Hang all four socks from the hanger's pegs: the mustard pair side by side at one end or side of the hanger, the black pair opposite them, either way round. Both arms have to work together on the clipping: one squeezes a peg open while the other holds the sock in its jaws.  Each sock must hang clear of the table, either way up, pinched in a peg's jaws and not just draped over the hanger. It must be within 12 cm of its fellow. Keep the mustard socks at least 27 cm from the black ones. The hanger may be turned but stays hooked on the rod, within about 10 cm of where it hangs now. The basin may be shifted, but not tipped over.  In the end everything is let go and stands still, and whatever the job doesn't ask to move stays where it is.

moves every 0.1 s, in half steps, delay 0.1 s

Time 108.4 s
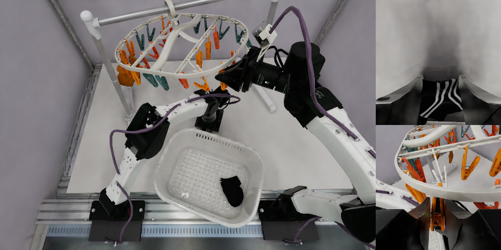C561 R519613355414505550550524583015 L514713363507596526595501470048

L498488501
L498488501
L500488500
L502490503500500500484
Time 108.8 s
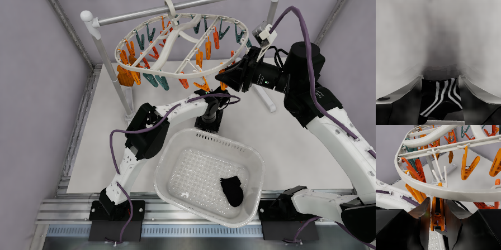C561 R519613355414505550550524583015 L514713362507596526595501470048

L502492503502500499484
L502496503502500499488
L501500502500500500490
L500500500500500500491
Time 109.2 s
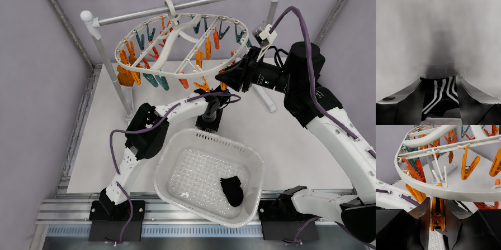C561 R519613355414505550550524583015 L514711363507596526595501470041

L501500502500500500491
hold
hold
hold
hold
hold
hold
hold
L497504499
L497504499
L499504498
L499504498
L499504498
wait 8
L505490508506500498490
L510478520512500497490
L519466530520500494490
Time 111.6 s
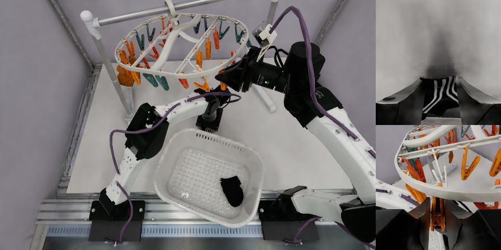C561 R519613355414505550550524583015 L514711363507596526595501470041

L531454542528498492490
L545442547536496486490
L555432553541494483490
L555418541551494479490
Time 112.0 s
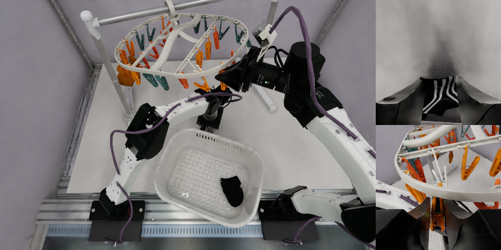C561 R519613355414506550550524583015 L516710366507594533595504470041

L551404531556494476490
L541392519562494474490
L536388512564494473490
L533396510565494472490
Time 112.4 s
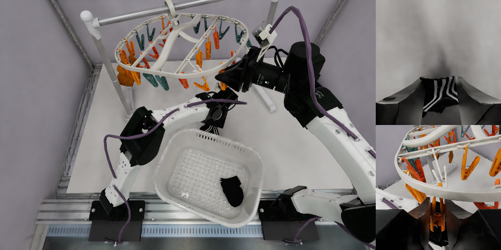C561 R519613355414506550550524583015 L521701367513585552595505469041

L528406510565494472490
L519416507565496472490
L513420506565496472490
L510416505566496469490
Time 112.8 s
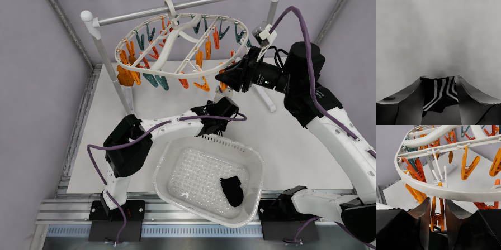C561 R519613355414506550550524583015 L522693364519568571595505469041

L512410504568498468490
L512404504567498467490
L508400502567498467490
L503392505567496464490
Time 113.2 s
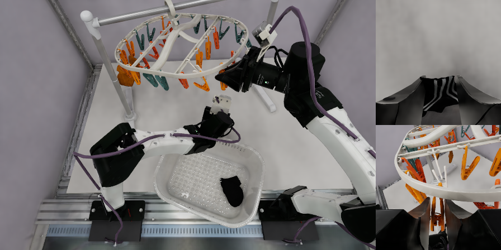C561 R519613355414506550550524583015 L522688361526547584594506467041

L499390506567498464490
L494384506567498464490
L492380505564498463490
L491376504564498463490
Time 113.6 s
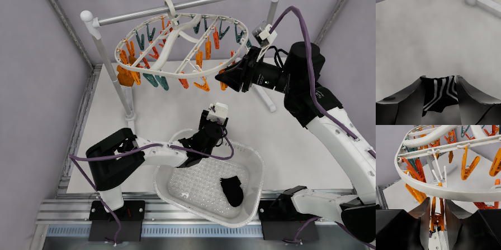C561 R519613355414506550550524583015 L521680360531521593594508467041

L492380503560500464490
R497510502508498502490 L493390507550500470490
R494520506516496502490 L496408512535500477490
R490534511528496503490 L498422516527500483490
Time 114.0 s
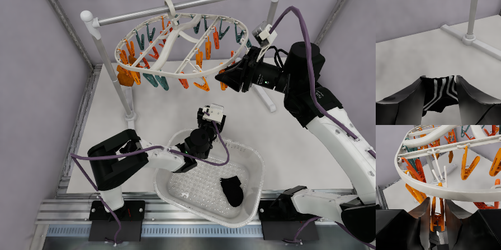C561 R519613355414505550550523583015 L520666362532493595595504468041

R489538512538494504490 L500430519520502487490
R486530511548492505490 L503434519517502489490
R485518507551490505490 L505438516514504489490
R488506503547490506490 L507446507511504488490
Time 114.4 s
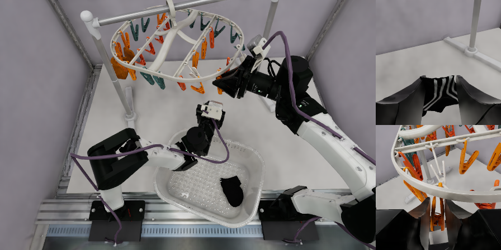C561 R517622358413499550549514586015 L519660364530487594595505470040

R488506503541492505490 L508448505510506489490
R489510505534492504490 L507446503509504487490
R488518508528494503490 L505444504509504487490
R489520509525496503490 L505446504507504488490
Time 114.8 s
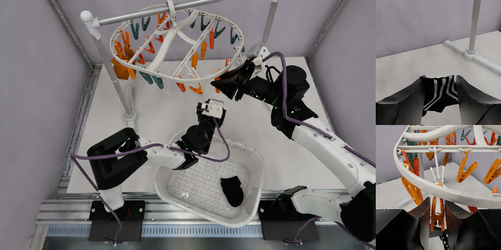C561 R516622358412489546546500589015 L520658364531485594595505470040

R489520509523496502490 L505450504506504491490
R490518506523496502490 L505452504506504491490
R491516504523496502490 L503456505506504491490
R491512501519496500490 L502460503506504491490
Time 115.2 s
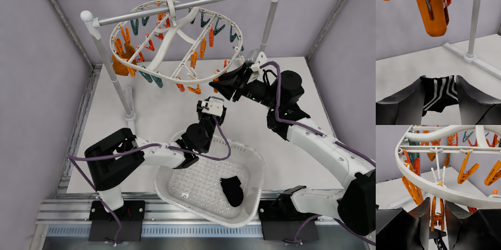C561 R515625360412484544546494589015 L520656364531484594595504470040

R493508497514496500490 L502462503506504491490
R495504496512496500490 L504464502506504491490
R495506496509496499490 L504462502506504491490
R495510496507496500490 L504462502506504491490
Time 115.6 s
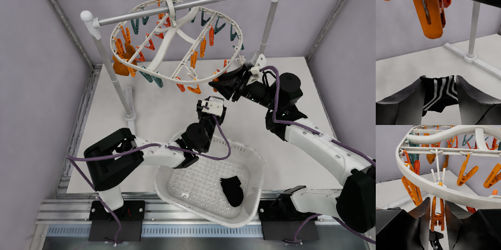C561 R515625361412482543546490588015 L520655365531485594595504469040

R493512497506496498490 L504466502506504491490
R495512496 L501476502506502494490
R496512498 L500490500
R498508497
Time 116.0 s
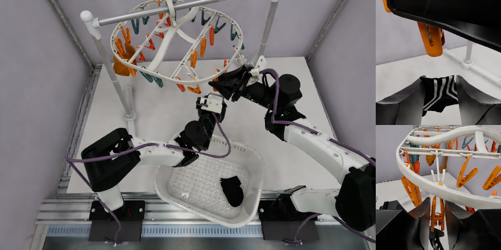C561 R515625361412480543546487588015 L520651365532482593595502468040

R498510497
R498510497
R498510497
R498510497
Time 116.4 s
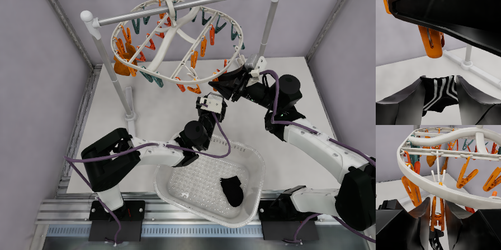C561 R515625361412479542545486588015 L520650365532480593595502468040

R498508497 L500506500
R499508498 L500508500
R500506500 L500508500
R500506500 L500508500
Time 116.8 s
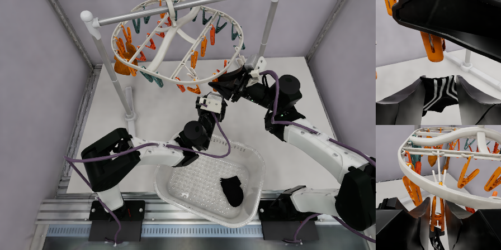C561 R515625360411480542545486588015 L520650365532479593595501468040

R500506500 L500510500
R498506501 L500510500
R500506500 L500508500
L500508500
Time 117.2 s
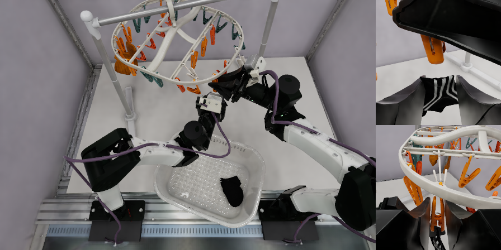C561 R515626360411480541544486589015 L520650365532479593595501468040

L500508500
L500508500
L500508500
L500508500
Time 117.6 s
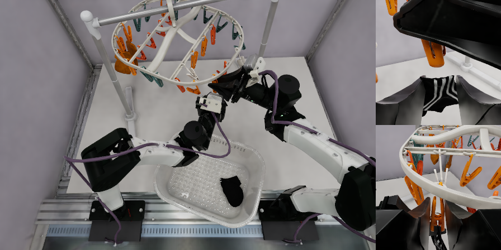C561 R515626360411481541544487589015 L520650365532479593595501468040

L500508500
L500508500
L500508500
L500508500
R501496502 L500506500
R501496502
R501496502
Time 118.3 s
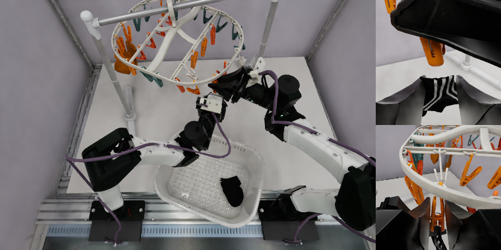C561 R515627360411481541544487589015 L520650365531480593595501468040

R501496502
R501496502 L498500494
L497496488
R501496502 L496494486
L493488485
L496480486
L497472485
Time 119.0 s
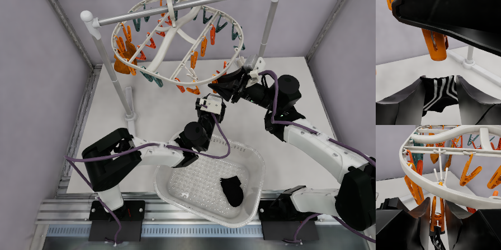C561 R515627360411481541544487589015 L520652365531481593595502469040

L496466486
L496462486
L497466488
L498472489
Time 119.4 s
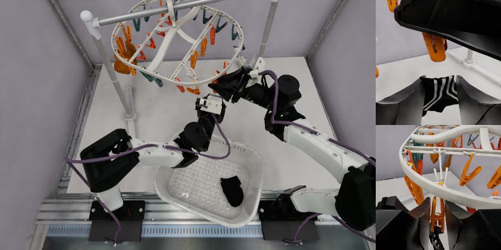C561 R515627360411481541544487589015 L519651364531481593595503469040

L498476489
L499476491
L499476491
L499476491
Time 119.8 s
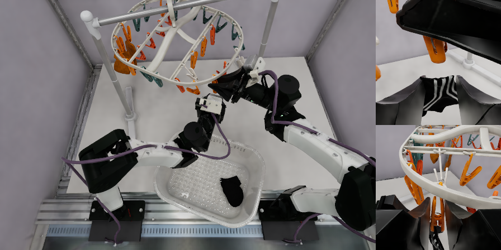C561 R515627360411481541544487589015 L519650364531481593595503469040

L498484494
L501492497
hold
L501504502
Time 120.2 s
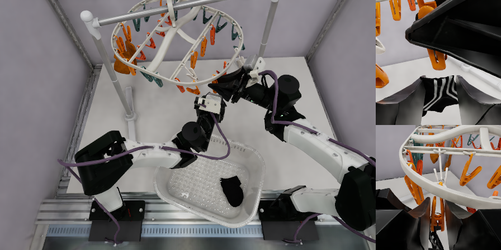C561 R515627360411481541544487589015 L519647363531480593595501469040

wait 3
L500496500
L500492500
L500488500
L501482497
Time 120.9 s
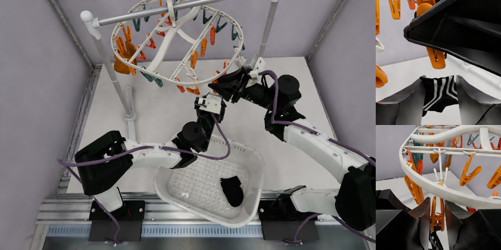C561 R515627360411481541544487589015 L519647363531481593595502469040

L501476497
L500470496
L501468497
L501466497
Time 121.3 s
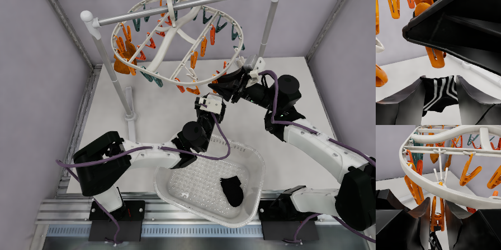C561 R515627360411481541544487589015 L519647362532482593595503468040

L502466499
L502466499
L500470500
L502474499
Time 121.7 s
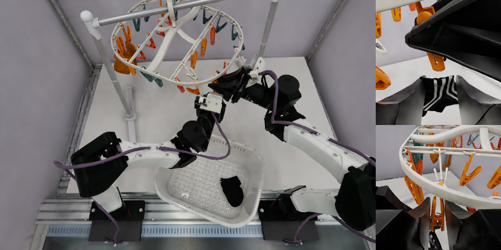C561 R515627360411481541544487589015 L519646362532482593595504469040

L503476501
L503476501
L503476501
L501478502
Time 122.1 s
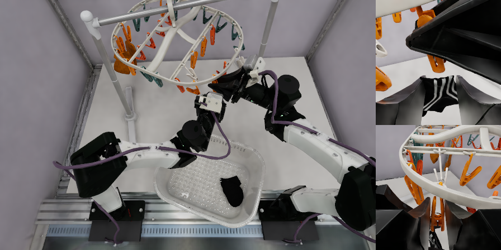C561 R515627360411481541544487589015 L519645362532482593595503469040

L500484500
L500492500
hold
hold
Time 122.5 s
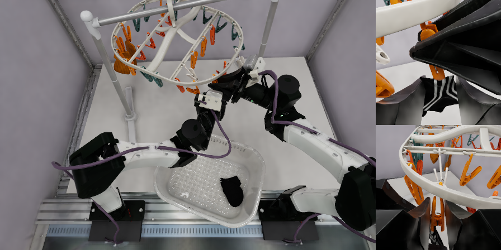C561 R515627360411481541544487589015 L519642362531480593595502469040

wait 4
L500498500
L500496500
L499494498
L499492498
L499490498
L499486498
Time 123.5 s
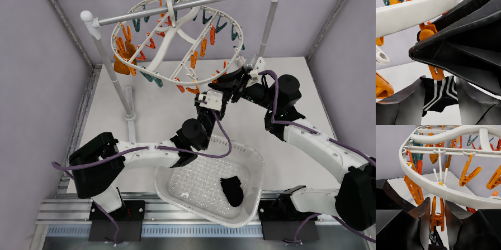C561 R515626360411481541544487589015 L519642362531480593595502469040

L497488499
L497490499
L497494499
hold
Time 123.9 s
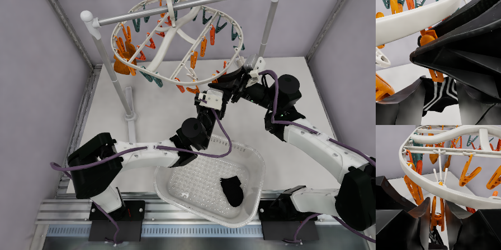C561 R515626360411481541544487589015 L519641362531480593595502469040

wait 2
R500500500500500500516 L498498501500500500504
R500500500500500500516
R500500500500500500515
R495504496
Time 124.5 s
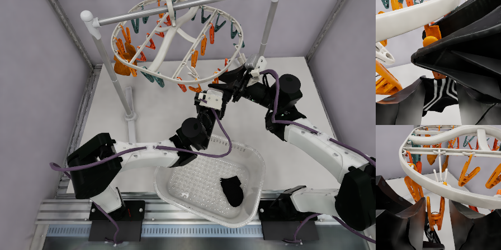C561 R515626361411481542545487588029 L519641362531481593595502469040

R494504494
R495504496
R495504496
R495504496498500501511
